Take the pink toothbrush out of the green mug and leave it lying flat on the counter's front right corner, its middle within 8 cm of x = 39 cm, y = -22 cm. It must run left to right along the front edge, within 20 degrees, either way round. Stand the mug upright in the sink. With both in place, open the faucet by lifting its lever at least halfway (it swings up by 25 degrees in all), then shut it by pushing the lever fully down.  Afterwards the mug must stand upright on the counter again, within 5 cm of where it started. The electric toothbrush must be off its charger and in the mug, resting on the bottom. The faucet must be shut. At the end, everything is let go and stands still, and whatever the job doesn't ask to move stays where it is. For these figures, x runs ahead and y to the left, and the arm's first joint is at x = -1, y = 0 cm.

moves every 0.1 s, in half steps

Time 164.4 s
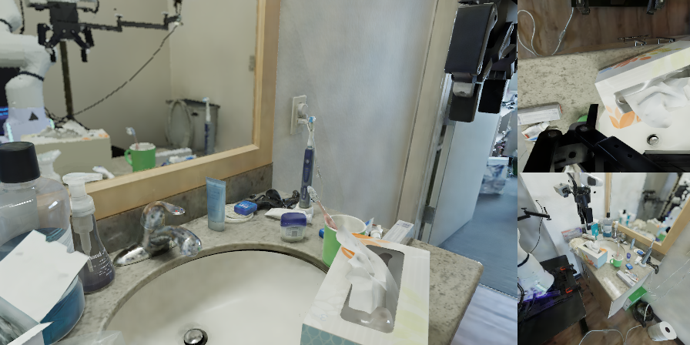C519 R561517345503600498427501432088e643434261

R496512526504488509495
R492526552508476518495
R490538576510466527491
R490546586511462531495
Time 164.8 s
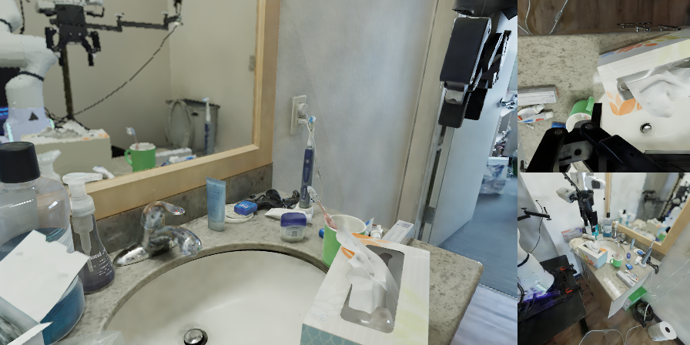C519 R560520353494600503435498424080e643433262

R487548587511460531491
R483546587511458531495
R478546583511458533490
R478546585511458533495
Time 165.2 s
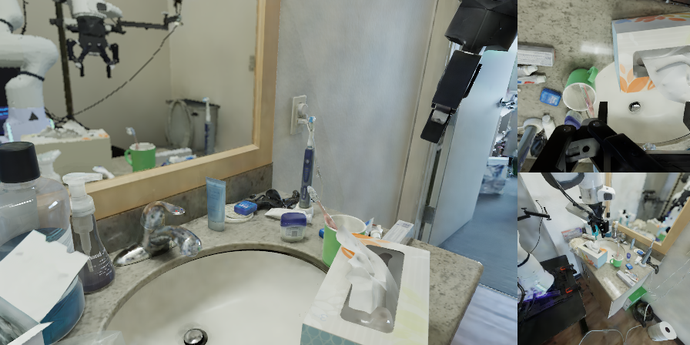C519 R560526364479598505449494414072e644432268

R477548587512458534491
R479550589513458532495
R482538566511470523500
R482538568511470521500
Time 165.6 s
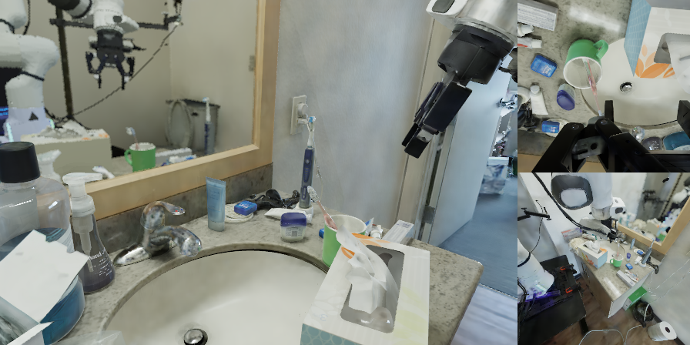C519 R558534376462592505470492405063e642431280

R478536575513468524500
R480526565510474519500
R487534573512474517491
R487536573512474517491
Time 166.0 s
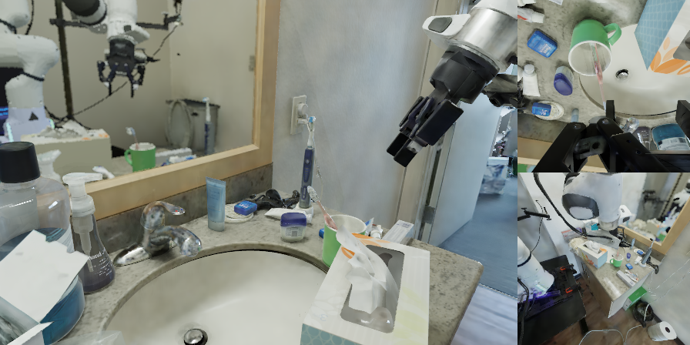C519 R556539383451587502484493402057e639430288

R485536572512474517493
R490536569513478513500
R489530561512482511500
R490524551508484508500
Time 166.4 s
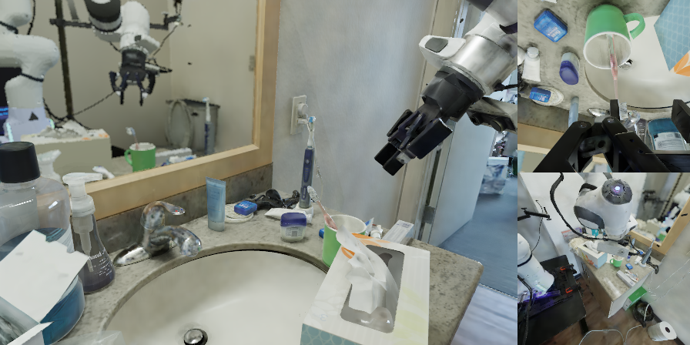C519 R555545390443582501493496400053e631430296

R492518543507484506500
R493514537505486503500
R494512535505488503500
R493510531505490505500
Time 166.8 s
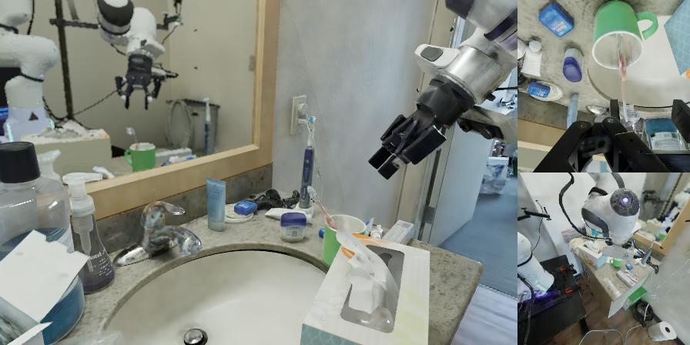C519 R554547393441580499498498400053e624430299

R495510532505490505500
R495510530505490503500
R496506524504492501500
R497502520504494501500
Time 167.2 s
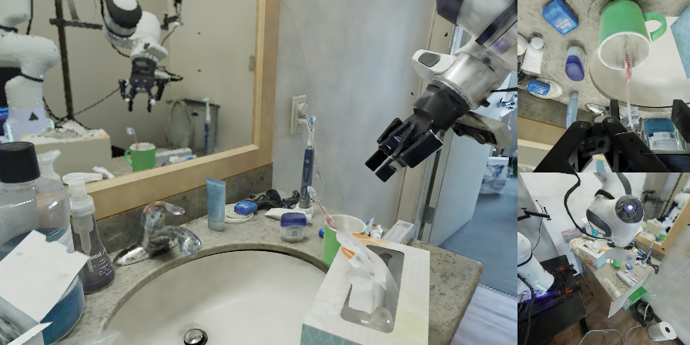C519 R554549395439579498502499400053e616431301

R496498516
R497496514
R497494512
R499494512
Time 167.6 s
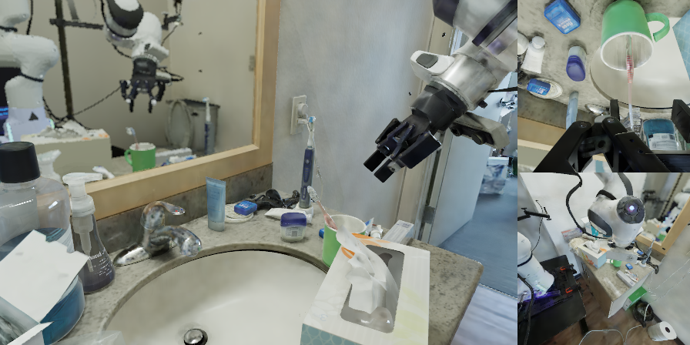C519 R553549396439579498503499400053e614431301

R500494510
R499498506
hold
hold
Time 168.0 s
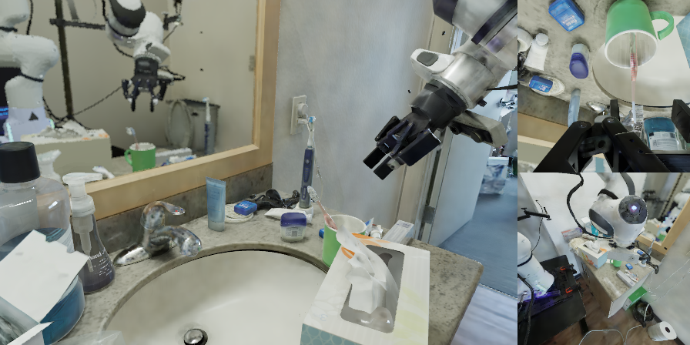C519 R553549397438579498504500400053e613431302

hold
hold
hold
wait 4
R482522498499500504486
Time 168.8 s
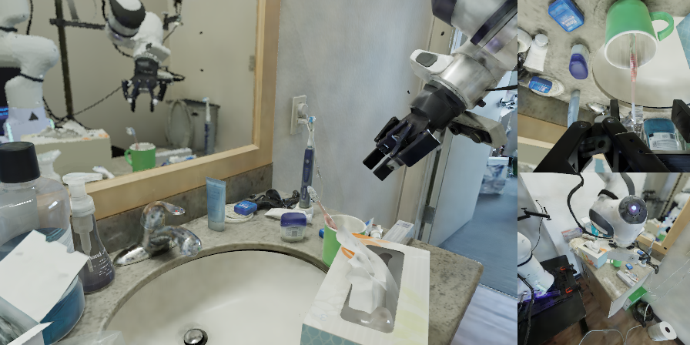C519 R553549397438578498504500400052e611432302

R462544495501500506486
R450570494500500508489
R460570497
R459580498499498498495
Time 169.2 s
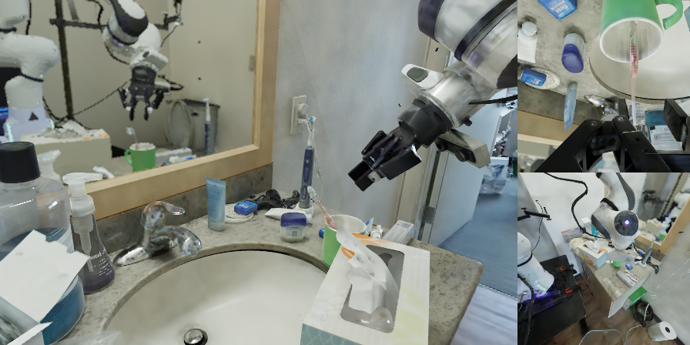C519 R546555395433574498503500400039e602434303

R458580504499498498495
R451580507500498500500
R457576506
R464568506
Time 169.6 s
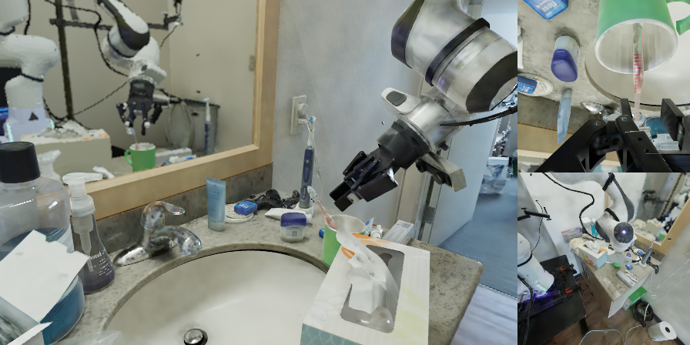C519 R539563395432574498504501400035e591438306

R473552508
R482538508
R490526508
R496518507
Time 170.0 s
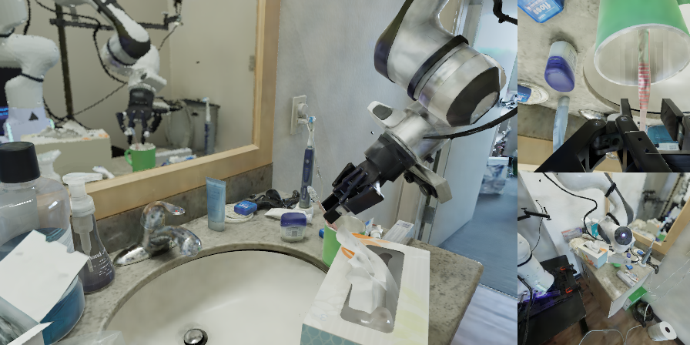C519 R534570395434575498504501400035e584442308

R501510506
R501508504
R501506504
R501506502
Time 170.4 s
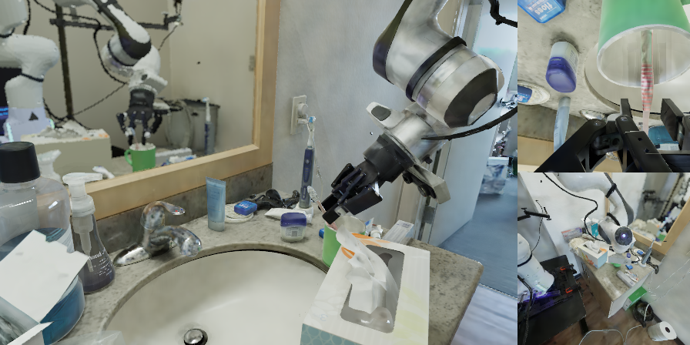C519 R534570396434575498504501400035e584443308

R501506502498500501465
R504506501498500501465
R504504501498500500468
R502502500500500500477
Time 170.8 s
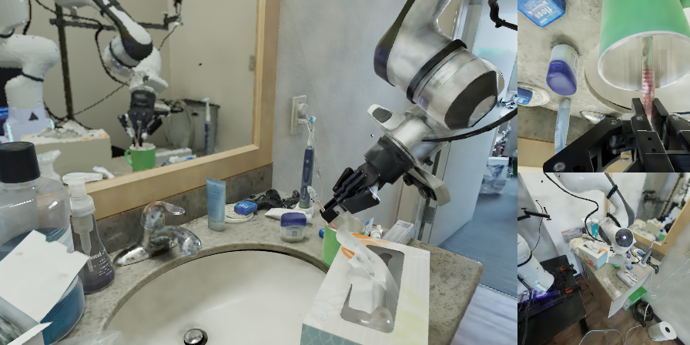C519 R535571396433574497504500400010e584443309

R500502500500500500487
R499500498500500500493
R499500498500500500493
R500500498500500500493
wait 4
R494462499
R486424499
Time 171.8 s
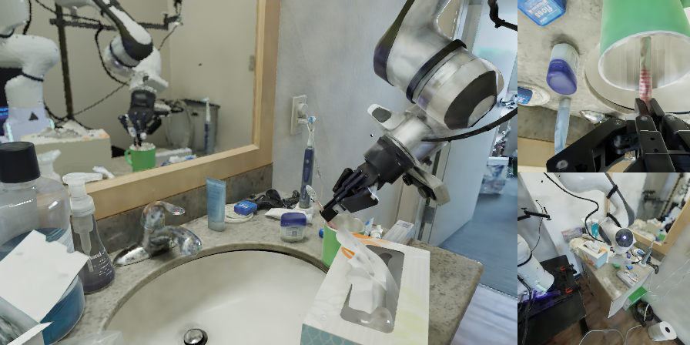C519 R534570396433574497505500400007e585442309

R480386497
R478360497
R479348495
R481348491
